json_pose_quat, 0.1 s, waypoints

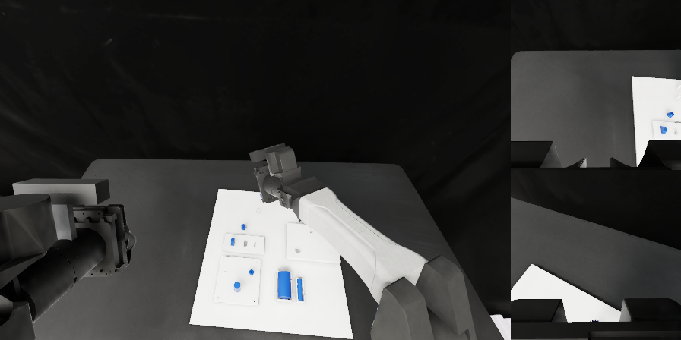R 551 -38 71, 67 26 -70, 36 -93 0, 13. L 341 248 235, 76 -1 -64, -2 -100 0, 27. Camera 187 33 632, 63 -6 -77, -5 -100 4
{"right": {"position": [0.551, -0.038, 0.071], "rotation": [0.073, -0.906, -0.166, -0.383], "gripper": 0.013}, "left": {"position": [0.341, 0.248, 0.235], "rotation": [0.002, 0.907, -0.008, 0.421], "gripper": 0.027}}

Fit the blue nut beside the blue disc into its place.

{"right": {"position": [0.547, -0.038, 0.060], "rotation": [0.069, -0.911, -0.166, -0.372], "gripper": 0.000}, "left": {"rotation": [0.000, 0.907, -0.007, 0.421]}}
